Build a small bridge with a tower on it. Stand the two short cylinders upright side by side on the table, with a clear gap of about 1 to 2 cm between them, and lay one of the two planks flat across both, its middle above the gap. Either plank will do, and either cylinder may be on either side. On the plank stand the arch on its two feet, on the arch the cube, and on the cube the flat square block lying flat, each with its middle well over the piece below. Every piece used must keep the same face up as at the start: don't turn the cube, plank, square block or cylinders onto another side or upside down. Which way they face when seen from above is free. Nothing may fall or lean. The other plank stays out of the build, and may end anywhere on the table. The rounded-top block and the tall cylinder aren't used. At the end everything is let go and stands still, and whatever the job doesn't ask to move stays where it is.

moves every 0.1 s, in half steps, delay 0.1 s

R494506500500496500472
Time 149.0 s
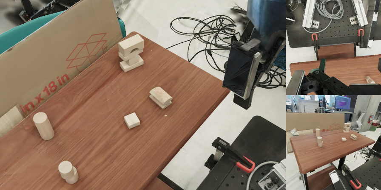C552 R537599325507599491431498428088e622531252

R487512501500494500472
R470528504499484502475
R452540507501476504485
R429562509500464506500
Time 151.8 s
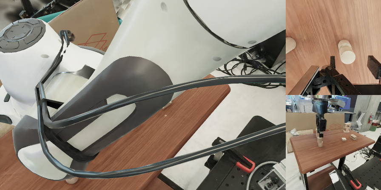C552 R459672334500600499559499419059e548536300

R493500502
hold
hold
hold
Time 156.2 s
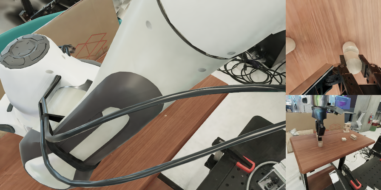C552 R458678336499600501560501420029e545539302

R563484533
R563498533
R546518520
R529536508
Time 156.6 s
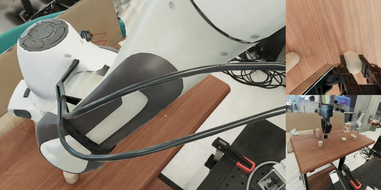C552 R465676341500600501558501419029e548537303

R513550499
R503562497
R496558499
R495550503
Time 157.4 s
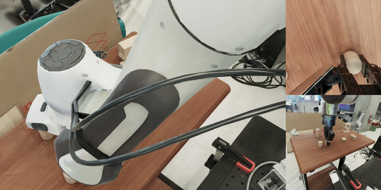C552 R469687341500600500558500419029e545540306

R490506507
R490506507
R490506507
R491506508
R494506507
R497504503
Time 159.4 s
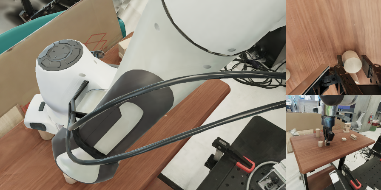C552 R468688342500600500560500420042e544542306

R501502496500500500513
R501504496
R501494496
R501484496
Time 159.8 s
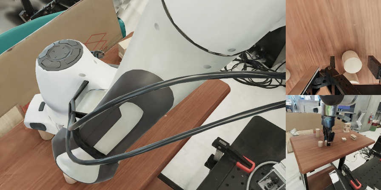C552 R468688342500600500560500420060e544541306

R503456503
R506426508
R512390531
R520362554
R531364588498502501500
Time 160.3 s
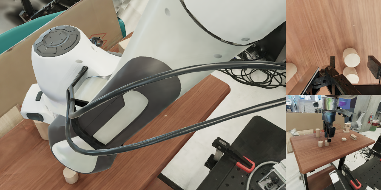C552 R468677346501600501560500420060e549537305

R538378613
R545414638498504501500
R549448656
R548478664
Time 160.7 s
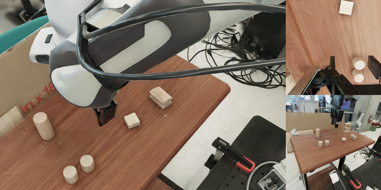C552 R475660365500600501559501419060e557533306

R543496669496504499500
R538506671
R530512675
R526516670
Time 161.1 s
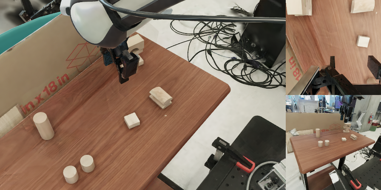C552 R484658387501600501558500418060e558536313

R523518667498502501500
R517532644
R509544626
R501548592
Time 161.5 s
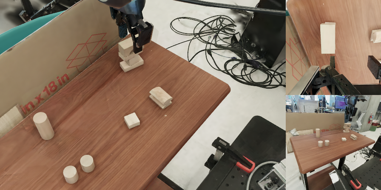C552 R491660410501600501557500418060e557543323

R494546565
R488532540
R485516523
R486506513
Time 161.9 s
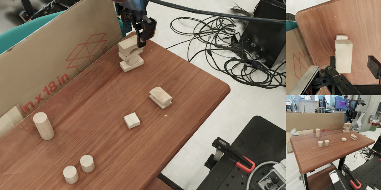C552 R492666419501600500557500418060e555549329

R489500509
R491500508
R492502506
R492504506
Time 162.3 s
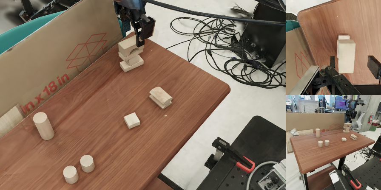C552 R491666419500600500557500418060e554551330

R496506505
R499504504
hold
hold
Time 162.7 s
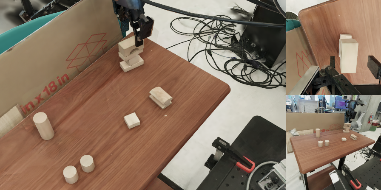C552 R491666420500600500557500418060e554552331

hold
hold
hold
hold
hold
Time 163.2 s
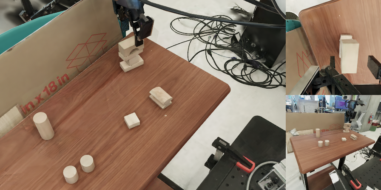C552 R491666420500600500557500418060e554552331

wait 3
R499512498
R497524495
R497538495
R497548497
R496544501
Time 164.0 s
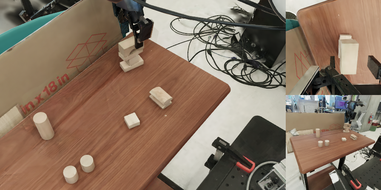C552 R491669420501600499557499418060e553553331

R494536505
R494522507
R494512507
R494506507
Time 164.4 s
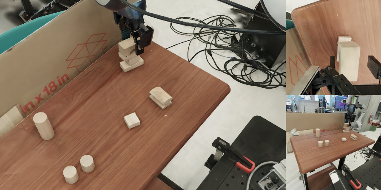C552 R491673419501600498557498418060e552554332

R494504507
R494506507
R494506507
R494506505
R498506501
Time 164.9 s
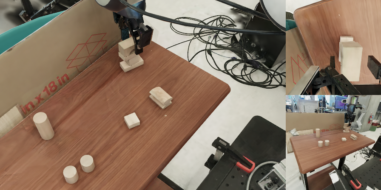C552 R490673420501600499557499418060e552555332

R498504499
hold
hold
hold
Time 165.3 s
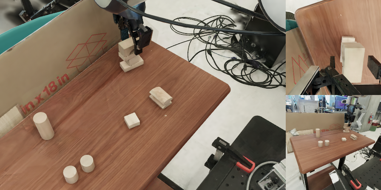C552 R490674420500600500557500418060e552555333

hold
R501500498500502500460
R501500498500502500460
R501500498500502500460
R501500498500500500460
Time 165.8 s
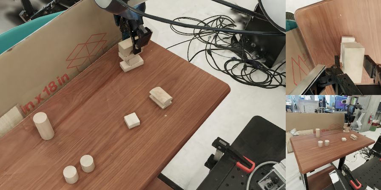C552 R490674420500600500557500418042e552555333

R499500498500500500463
R501498498500500500470
R501488498500500500470
R501476498500500500470
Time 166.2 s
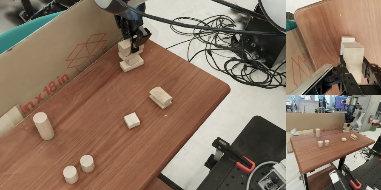C552 R490674420500600500557500418030e552555332

R496450484
R492426471
R485422435499498498490
R484426406497496497490
R476448368497494495490
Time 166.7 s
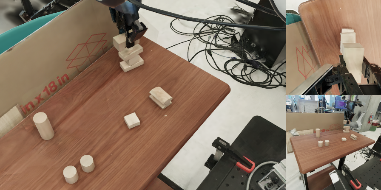C552 R487666417498600501556502417030e553551329

R471468342497492495490
R470492325500492494490
R467506320504492495490
R472532332504492495490
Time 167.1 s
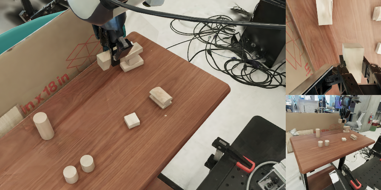C552 R478663394498600498559499419030e553543320

R477550343505492497490
R487576378505494497490
R494596407505496497490
R502594444505496497490
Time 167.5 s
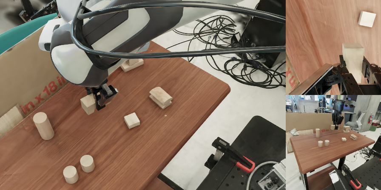C552 R472672369499600498561499421030e551540313

R501592473505496497490
R501570498
R497550510
R496530513
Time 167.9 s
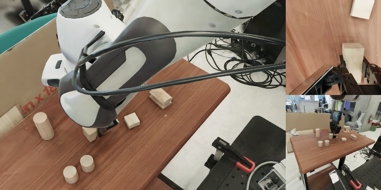C552 R472685362499600498562499422030e547543314

R496516515
R495506517
R495502517
R495502517
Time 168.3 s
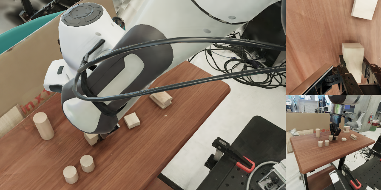C552 R472687362499600498562499422030e546544315

R495502517
R495502517
R496502515
R499504512
R500504508
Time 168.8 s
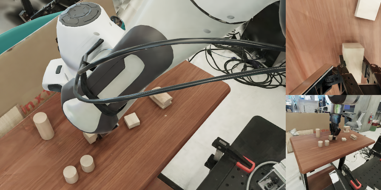C552 R472687364499600500563501422030e546545315

R501502504
hold
hold
R503498497
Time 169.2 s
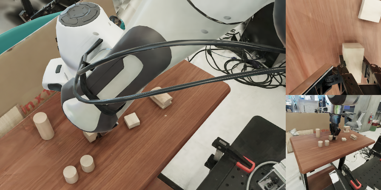C552 R471688365499600500563501422030e546545315

R503498497
R503498497
R503498497
R501498496
R501498498
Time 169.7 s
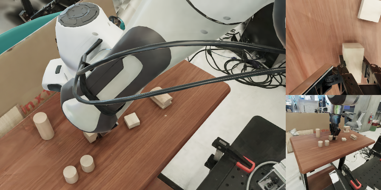C552 R472688364500600500563500422030e545545315

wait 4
R500500500
R501502498500500500530
R500502500500500500530
R501502498500500500530
R500502500500500500522
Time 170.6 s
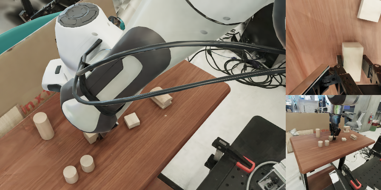C552 R472688364500600500563500422042e545545315

R502504501500500500513
R502504501
R500494500
R501484498
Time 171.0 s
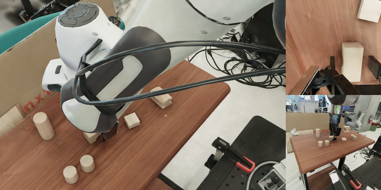C552 R472688364500600500563500422060e546544315

R504454507
R508426517
R517400542
R525388565
R540406601
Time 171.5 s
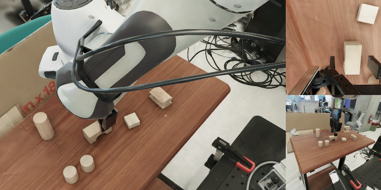C552 R472678368501600501562500422060e549542314

R550428629
R556464652
R555490664495496503500
R546510663493496502500
